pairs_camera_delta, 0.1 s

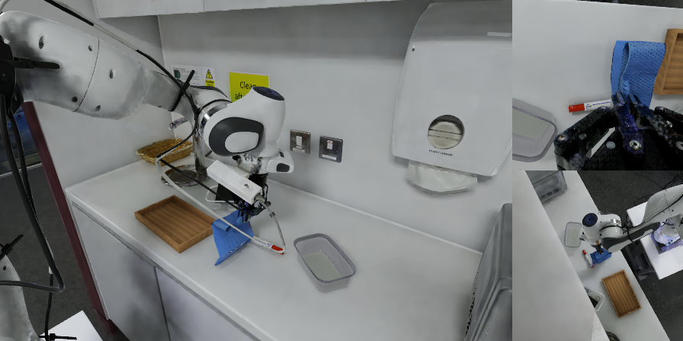R -31 121 797, -16 82 55, -76 -46 46, 9. Camera 604, -2 -90 -44

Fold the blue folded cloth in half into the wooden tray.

position x=-38 y=-48 z=-3 rotation rx=-2.0 ry=+8.0 rz=+1.8 grip=-9
